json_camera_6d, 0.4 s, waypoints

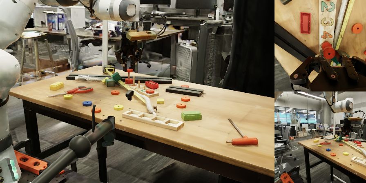R -38 -104 1493, 0 95 30, -82 17 -54, 35. Camera 437, 0 -95 -30
{"arm": {"position": [-0.038, -0.104, 1.493], "rotation": [0.566, 0.249, -0.786, -0.825, 0.166, -0.541], "gripper": 0.035}}

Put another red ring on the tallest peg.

{"arm": {"position": [-0.037, -0.099, 1.495], "rotation": [0.565, 0.251, -0.786, -0.825, 0.169, -0.539], "gripper": 0.012}}
